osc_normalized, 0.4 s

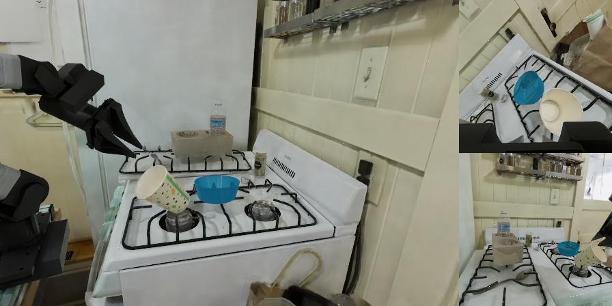R 228 44 185, 80 -41 -43, -59 -59 -55, 26. Camera 175 -539 367, 44 84 -31, 89 -45 4

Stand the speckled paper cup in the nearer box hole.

[-0.022, 0.003, -0.054, 0.002, 0.006, 0.002, 0.27]
